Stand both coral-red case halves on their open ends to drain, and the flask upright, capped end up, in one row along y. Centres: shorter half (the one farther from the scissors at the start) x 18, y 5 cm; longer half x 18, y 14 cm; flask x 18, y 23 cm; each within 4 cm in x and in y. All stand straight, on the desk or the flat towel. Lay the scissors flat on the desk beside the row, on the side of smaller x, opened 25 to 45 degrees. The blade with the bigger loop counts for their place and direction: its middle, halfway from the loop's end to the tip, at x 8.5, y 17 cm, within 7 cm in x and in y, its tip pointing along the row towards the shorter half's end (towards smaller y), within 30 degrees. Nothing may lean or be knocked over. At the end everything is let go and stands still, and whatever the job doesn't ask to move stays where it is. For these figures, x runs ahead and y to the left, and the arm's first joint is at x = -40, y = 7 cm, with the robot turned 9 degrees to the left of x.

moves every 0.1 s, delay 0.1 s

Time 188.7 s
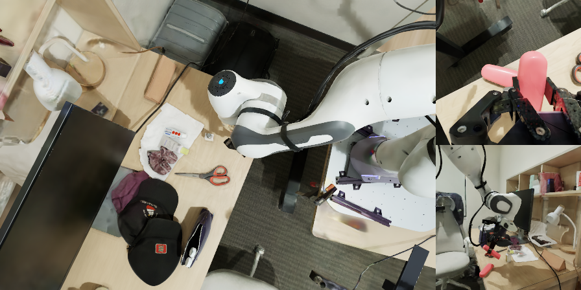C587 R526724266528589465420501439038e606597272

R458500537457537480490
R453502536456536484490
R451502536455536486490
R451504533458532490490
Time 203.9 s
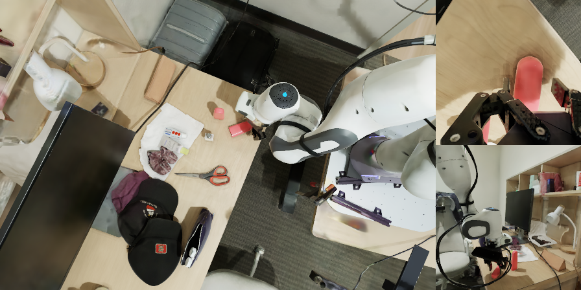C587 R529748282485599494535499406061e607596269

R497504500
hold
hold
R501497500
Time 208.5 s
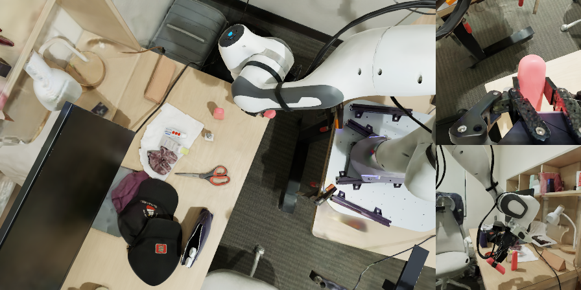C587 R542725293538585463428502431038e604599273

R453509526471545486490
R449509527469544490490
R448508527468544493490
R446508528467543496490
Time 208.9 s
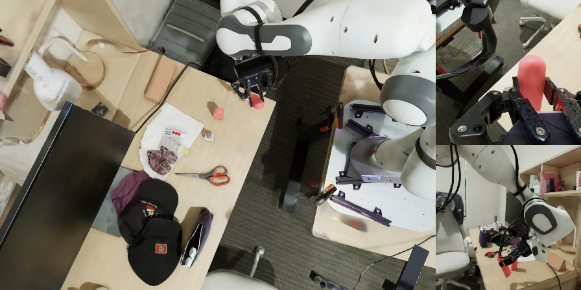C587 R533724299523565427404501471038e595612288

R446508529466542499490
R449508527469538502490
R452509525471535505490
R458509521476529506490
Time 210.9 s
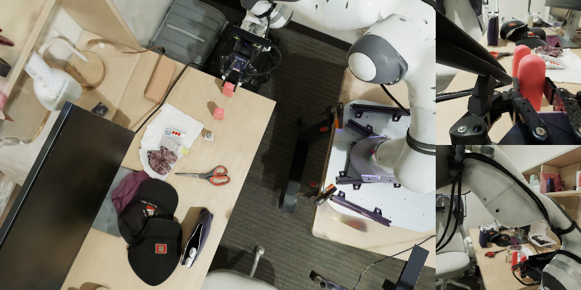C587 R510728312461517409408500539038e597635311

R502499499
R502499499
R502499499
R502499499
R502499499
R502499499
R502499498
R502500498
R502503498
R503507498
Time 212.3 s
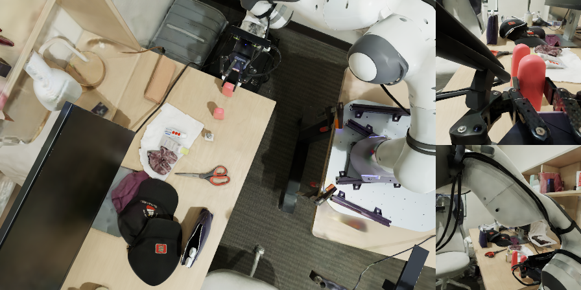C587 R510729312461518410408499540038e597635311

R502518499
R501518499
R501517500
R500516500
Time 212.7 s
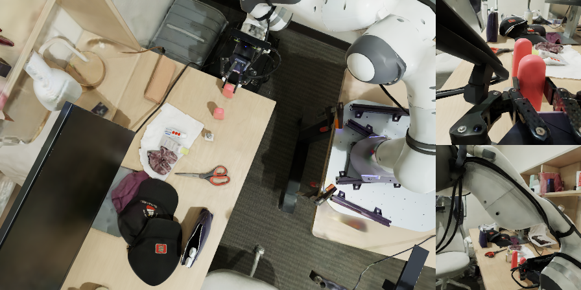C587 R510732312460518410408500540038e596637311

R500514501
R499512501
R499510502
R499509502
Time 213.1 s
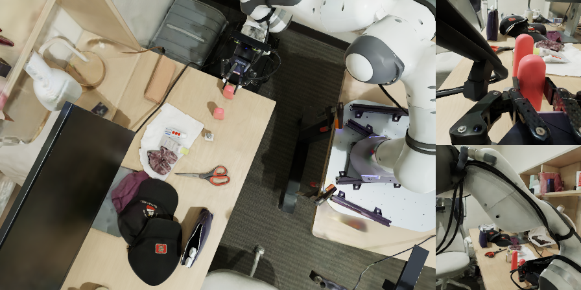C587 R511734311460518410408500540038e596638312

R499509502
R499508502
R499506502
R500504501
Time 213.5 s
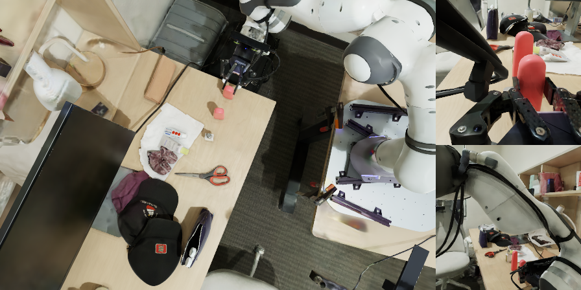C587 R511735311461517410408500540038e596639312

R500504501
R501504501
R501504500
R501504500
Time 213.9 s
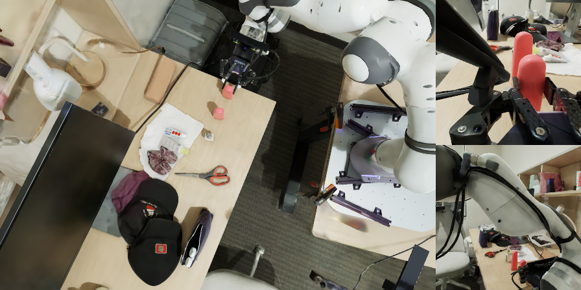C587 R510735312461517409408499539038e596640312

R501504500
R501504500
R501504500
R501504500
R501504500
R501502500500500498524
R500499500500500498524
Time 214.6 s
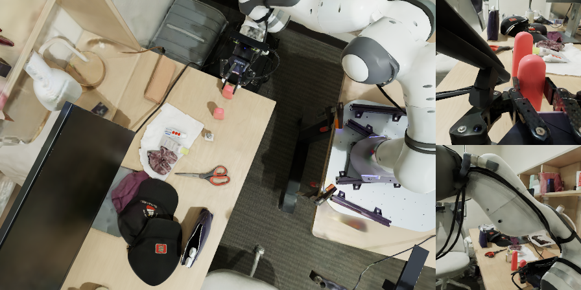C587 R510735312461517409408499539038e595640312

R500498500500500498524
R500496500500500499518
R501490506500500499509
R504486512
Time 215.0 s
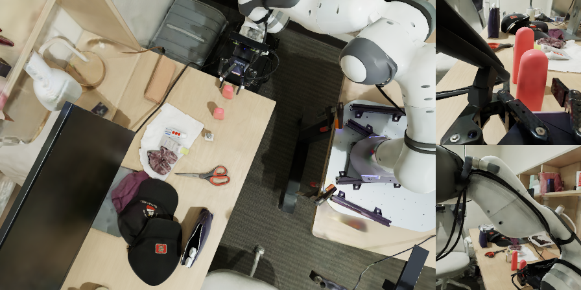C587 R511737312462518409408500539061e595641312

R509473524503496498500
R513460533505492497500
R506439523514484495500
R497424511523478493500
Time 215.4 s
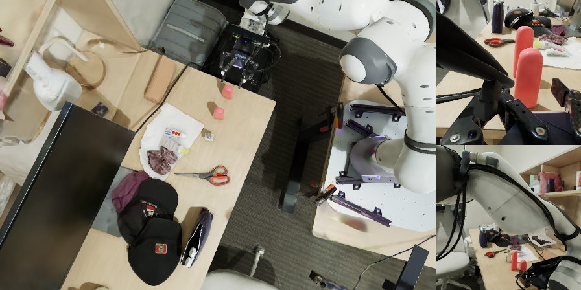C587 R513734318467524409406499534061e595640312

R489425481531472493500
R483432456536468494500
R486451434536464497500
R491469425535463500500
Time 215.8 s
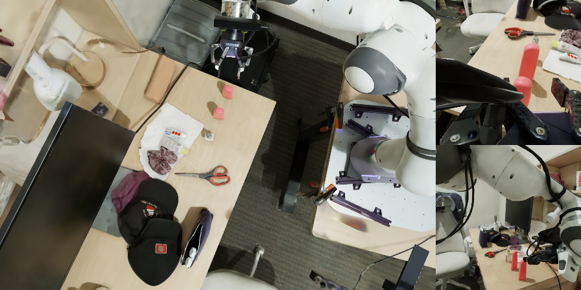C587 R509717316495552415400498504061e591630302

R500487422531462504500
R509497423528461507500
R515504424524460511500
R518507424522459513500
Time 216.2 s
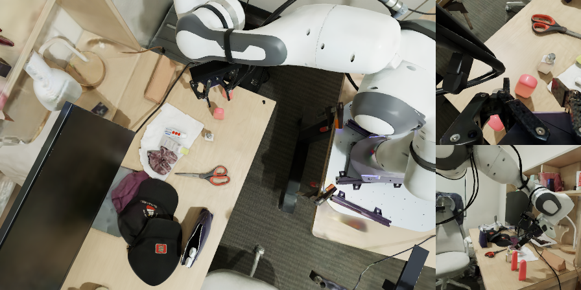C587 R502714293524578443407501463061e585618282

R519509423519458516500
R520511423517457517500
R521514424514456519500
R522516427512456520500
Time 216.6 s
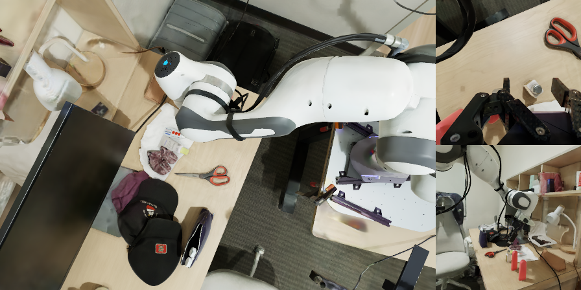C587 R499720270529592474431501427061e587609266

R522520430510457521500
R522523434508458521500
R523526443506462518500
R522527451504466516500
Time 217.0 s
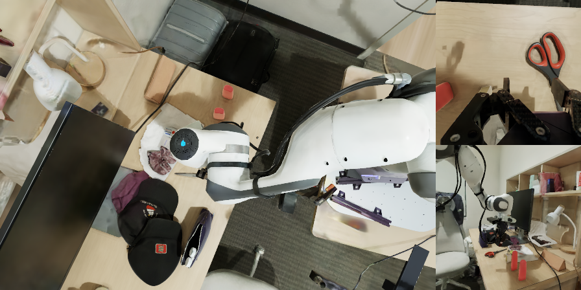C587 R498729248515599495468500405061e591604255

R521526466502473512500
R520525477500480509500
R518519489500487506500
R516515496500492503500
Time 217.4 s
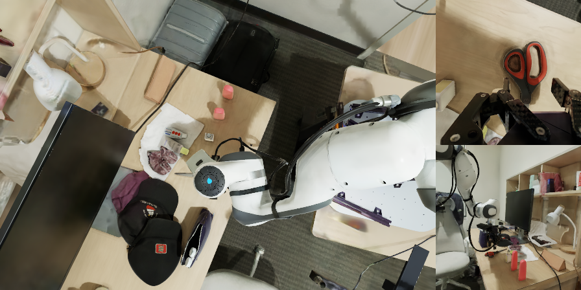C587 R499739236502600500495500400061e592603251

R514508499500496501500
R513502500
R512498500
R512496500
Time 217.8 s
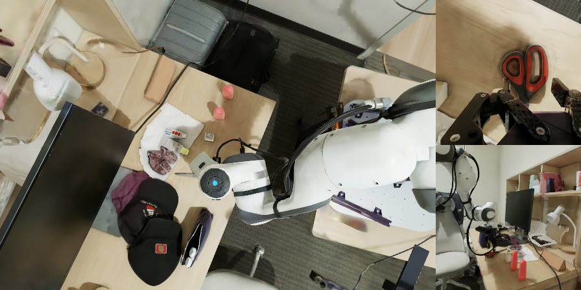C587 R500742235501600501498501400061e591604251

R512496500
R512496500
R511495500
R508494501
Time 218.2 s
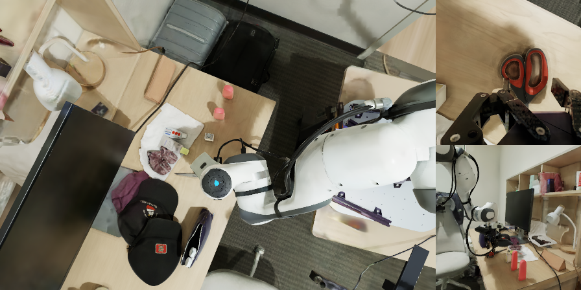C587 R501743235501600500499500400061e591604251

R505494501
R502496502
hold
hold
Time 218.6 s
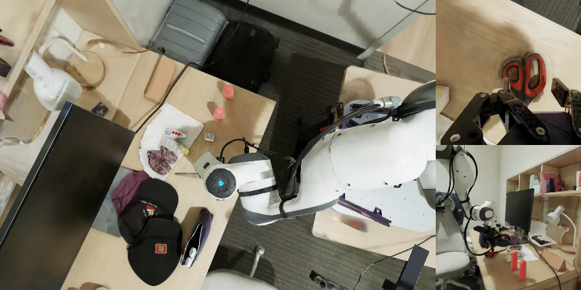C587 R503741235500600501500501400061e593602251

R499502499
R498502498
R498502498
R498502499
R498502499
R498502499
R498502499
R498502499
R499503500499501500464
R500505501499502500464
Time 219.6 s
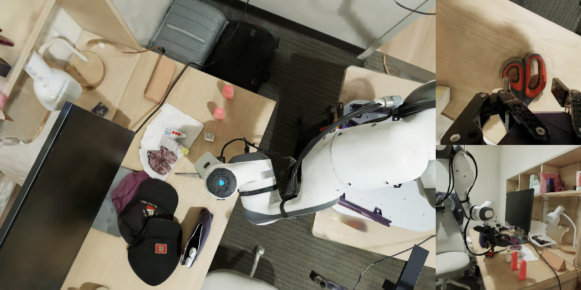C587 R503741235501600500500500400060e594602251

R500507501499503500466
R500509501499503500476
R500511501500503500486
R500513500500503501495
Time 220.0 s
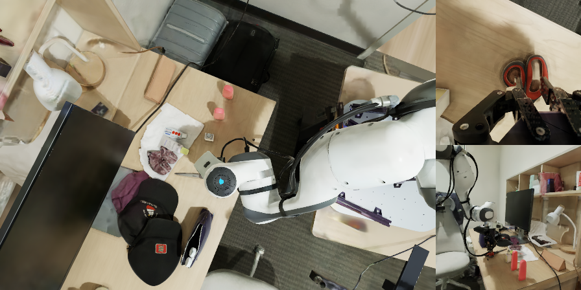C587 R504743235501600500499500400028e593603251

R500514500
R500514501
R500513502
R500512503
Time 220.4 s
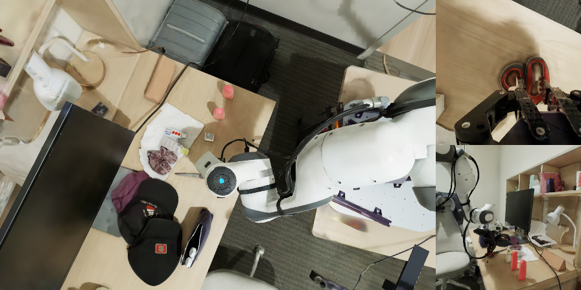C587 R504746235501600499498499400026e591604252

R500510503
R499509503
R499507502
R499505502
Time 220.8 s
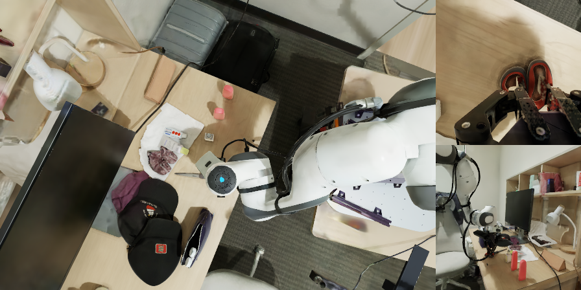C587 R504749235501600499498499400026e589605252

R499503502
R499502502
R499501503
R499501502
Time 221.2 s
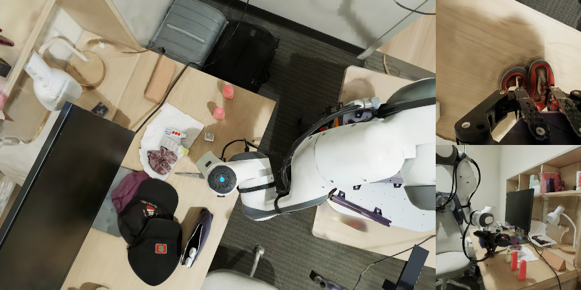C587 R504750235500600499497499400026e589606252

hold
hold
hold
hold
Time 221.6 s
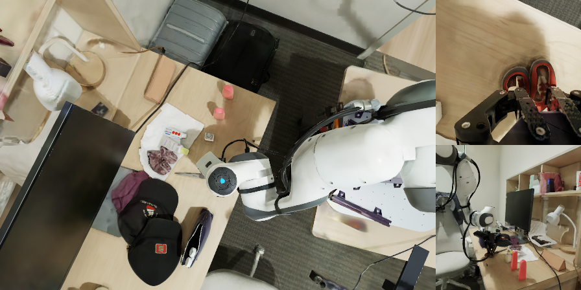C587 R504750235500600500497500400026e589606251

hold
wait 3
R500500500500500500474
R500500500500500500474
R500500500500500500476
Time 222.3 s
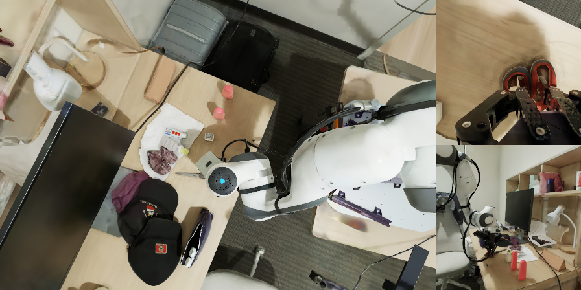C587 R504750236500600500497500400022e589606251

R500499500500500500480
R501493500500500500480
R501487500500501500480
R508471498500508502490
R515455497500515505490
R527447495501525508490
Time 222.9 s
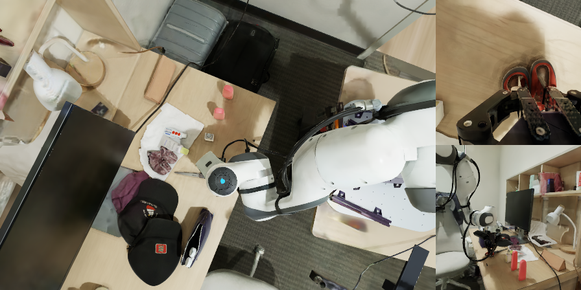C587 R503748235499600500493500400020e591605251

R539444493502532510490
R546452494503535510490
R548460496503535509490
R545469500503534508490
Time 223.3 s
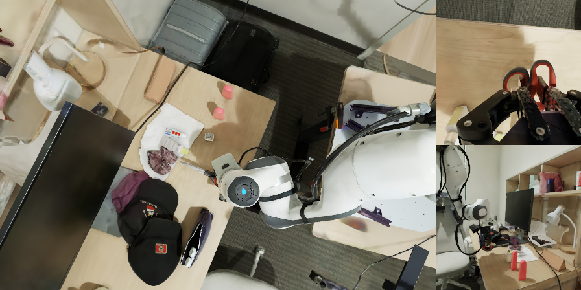C587 R509736233491599505463501407020e602596248

R541475503504534508490
R538480507504537506490
R536484509503539505490
R532491518502544502490
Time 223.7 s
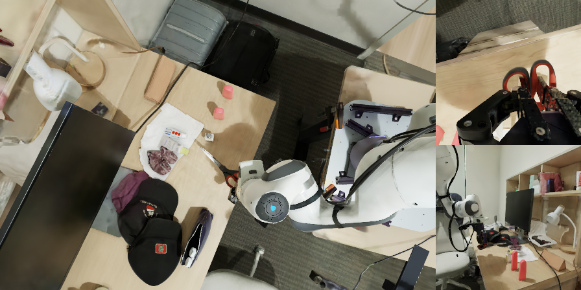C587 R519731232487598513433500426020e613591247

R529496527500548500490
R515506543496548497490
R503516555492547496490
R491523558488540496490
